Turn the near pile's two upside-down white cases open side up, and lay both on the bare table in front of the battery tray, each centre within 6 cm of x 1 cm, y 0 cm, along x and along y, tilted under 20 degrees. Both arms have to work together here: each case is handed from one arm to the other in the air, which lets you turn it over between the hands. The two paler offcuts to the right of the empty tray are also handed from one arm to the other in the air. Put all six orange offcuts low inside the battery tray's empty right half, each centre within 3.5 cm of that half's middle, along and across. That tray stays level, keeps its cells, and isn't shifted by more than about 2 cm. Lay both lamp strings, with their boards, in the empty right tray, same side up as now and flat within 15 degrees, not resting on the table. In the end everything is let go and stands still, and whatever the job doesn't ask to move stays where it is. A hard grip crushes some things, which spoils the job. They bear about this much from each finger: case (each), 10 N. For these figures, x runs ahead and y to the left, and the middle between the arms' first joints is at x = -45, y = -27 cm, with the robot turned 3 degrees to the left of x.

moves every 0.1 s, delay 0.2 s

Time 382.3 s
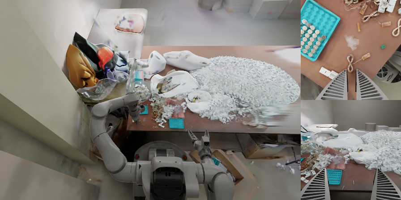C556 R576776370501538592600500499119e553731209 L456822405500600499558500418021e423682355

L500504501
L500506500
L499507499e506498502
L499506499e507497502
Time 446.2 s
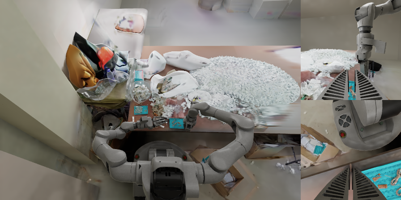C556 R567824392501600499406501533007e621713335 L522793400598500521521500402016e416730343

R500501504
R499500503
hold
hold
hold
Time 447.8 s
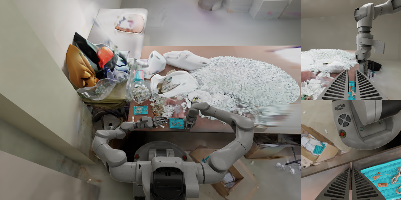C556 R567824393500600499406501533003e621713335 L522793400598500521521500402016e416730343

R498486506500502501500
R497482508500503502500
R497480509498508502500e499484506
R496479508497512503500e499482507
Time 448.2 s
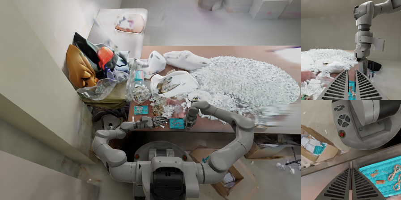C556 R566819394499600498407499537003e621710336 L522793400598500521521500402016e416730343

R494477513499513503500
R494478511498513503500
R493481509497513503500
R491481510498513504500
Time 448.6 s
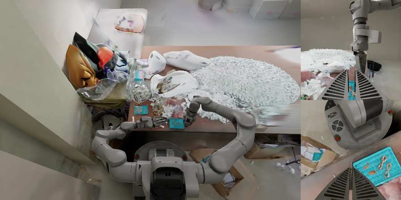C556 R563812396494600495413497550003e620706337 L522793400598500521521500402016e416730343

R490482509497513504500e497483506
R490482509497513503500e496480507
R488479514499513502500
R486482511498513503500
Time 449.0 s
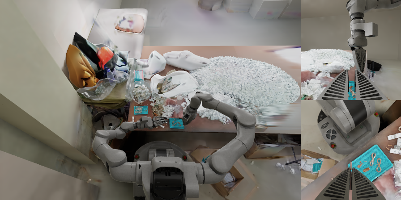C556 R558805398486599491425496566003e619703339 L522793400598500521521500402016e416730343

R485486507497513503500
R484487508497513503500
R484488507497513503500e495487506
R483489507497513504500e495485506
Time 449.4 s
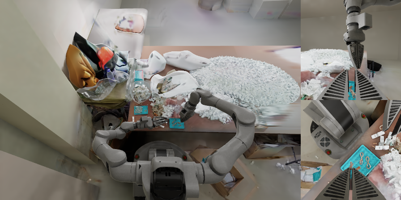C556 R552800401481598490437495577003e618700341 L522793400598500521521500402016e416730343

R483489509498512503500
R483491508498513503500
R482494505497513503500
R480494503497512503500
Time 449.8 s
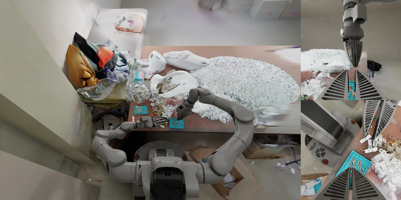C556 R545797402474596490452496588003e616697343 L522793400598500521521500402016e416730343

R488497501498507502500
R489499500498507502500
R487499500498509502500e497494503
R487499499498508502500e497494503
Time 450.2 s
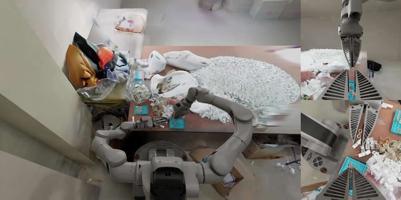C556 R539795404469595491463497593003e615697344 L522793400598500521521500402016e416730343

R494498501499504501500
R495499500499504501500
R494499499499505501500
R494499499499504501500
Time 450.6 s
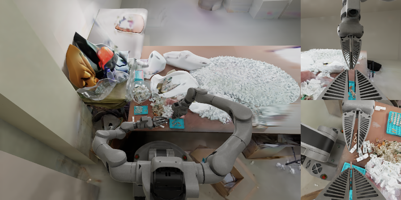C556 R535795403466594491471498596003e614696345 L522793400598500521521500402016e416730343

R495499499498504501500
R495499498498504501500
R495500499499504501500
R495500499499504501500
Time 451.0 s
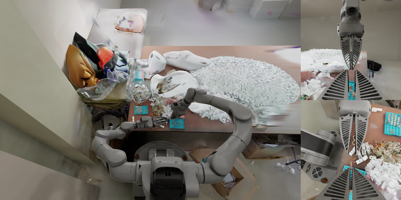C556 R533795403464593492476499597003e614696345 L522793400598500521521500402016e416730343

R498500499
hold
hold
hold
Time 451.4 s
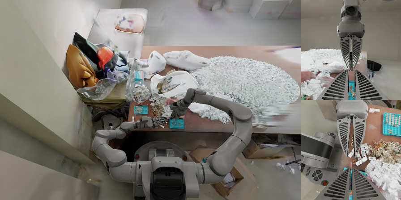C556 R531795402464593492478500598003e614696345 L522793400598500521521500402016e416730343

L504500502
L507500503
L507501503
L505502503
